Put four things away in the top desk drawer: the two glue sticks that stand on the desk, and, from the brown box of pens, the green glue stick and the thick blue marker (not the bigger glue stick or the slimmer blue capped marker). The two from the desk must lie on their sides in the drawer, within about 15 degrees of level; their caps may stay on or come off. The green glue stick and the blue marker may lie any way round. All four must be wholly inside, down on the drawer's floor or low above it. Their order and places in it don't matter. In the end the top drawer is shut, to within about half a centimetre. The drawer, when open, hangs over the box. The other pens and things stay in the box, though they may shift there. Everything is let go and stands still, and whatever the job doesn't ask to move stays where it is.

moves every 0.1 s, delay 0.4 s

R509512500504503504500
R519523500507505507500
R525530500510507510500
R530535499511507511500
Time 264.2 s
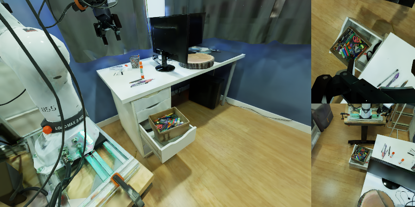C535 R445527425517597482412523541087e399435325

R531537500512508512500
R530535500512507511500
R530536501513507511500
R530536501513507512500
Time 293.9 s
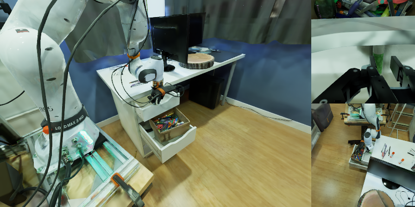C535 R494633443495599510415501447030e461471392

R524479470495518502500
R530495468495519502500
R533502470495521502500
R530504476496519502500
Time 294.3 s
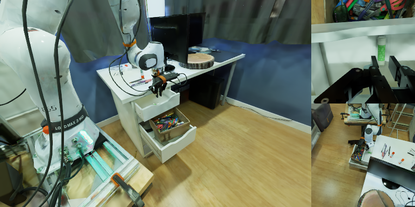C535 R499613441500600507411503454025e452460389

R533505478497520503500
R537507480497521503500
R535508483498519503500
R536515483498520503500
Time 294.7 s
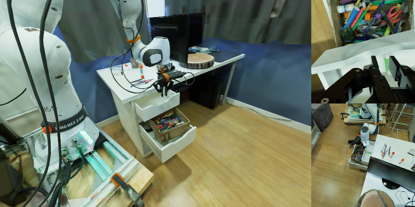C535 R509611432502600503404502471025e452457386

R536522484498522503500
R532524487498520503500
R524536493498517503500
R516546498498514503500
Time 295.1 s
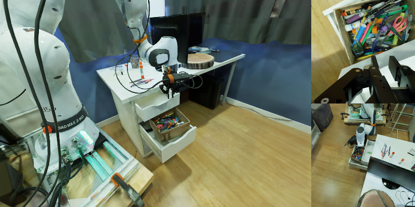C535 R519611425502600502401502488025e455459386

R511554501499513503500
R508545504499509502500
R507547507500508502500
R506549509501508501500
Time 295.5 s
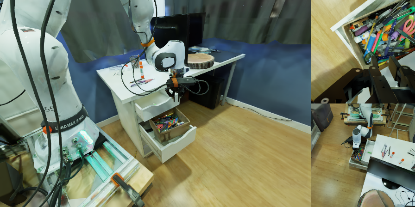C535 R527617421502600500400502505025e460464388

R504551510502508501500
R504545509502507501500
R504542508502507501500
R505538508502506501500
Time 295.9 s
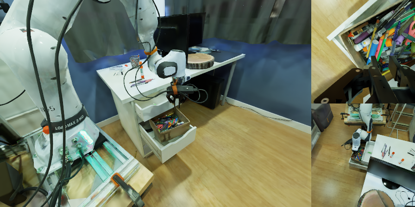C535 R527629420501600498401501511025e464473392

R505534508502506501500
R504530508502506501500
R504527507502506501500
R503523507502505501500
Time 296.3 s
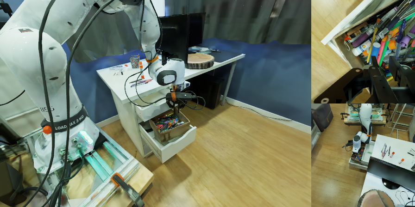C535 R526640421501600498401501514025e467481394

R503521507502505501500
R503520506502505501500
R503520506502505502500
R502520506502505502500
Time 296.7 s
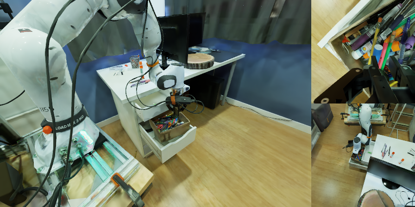C535 R527646422501600498401502517025e469486396

R502517506502504502500
R502514505502504501500
R502511505502504501500
R502510505502504501500
